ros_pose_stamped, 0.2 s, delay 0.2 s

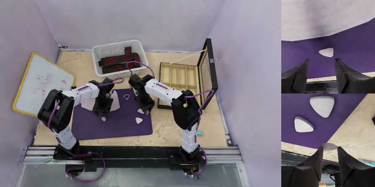R 242 -83 74, -1 -4 -100, 55 -83 2, 26. L 221 178 35, -1 1 -100, -15 -99 0, 44. Camera -158 -18 990, 49 -2 -87, 3 -100 4
right_pose: {position: {x: 0.2423, y: -0.0825, z: 0.0736}, orientation: {x: 0.957, y: 0.289, z: -0.011, w: 0.016}}
right_gripper: {position: 0.0264}
left_pose: {position: {x: 0.2213, y: 0.1778, z: 0.0345}, orientation: {x: -0.997, y: 0.076, z: 0.007, w: 0.003}}
left_gripper: {position: 0.0440}

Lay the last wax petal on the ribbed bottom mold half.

right_pose: {position: {x: 0.2975, y: -0.1824, z: 0.0965}, orientation: {x: 0.874, y: 0.486, z: -0.005, w: 0.011}}
right_gripper: {position: 0.0203}
left_pose: {position: {x: 0.2191, y: 0.1748, z: 0.0341}, orientation: {x: -0.997, y: 0.078, z: 0.006, w: 0.001}}
left_gripper: {position: 0.0439}
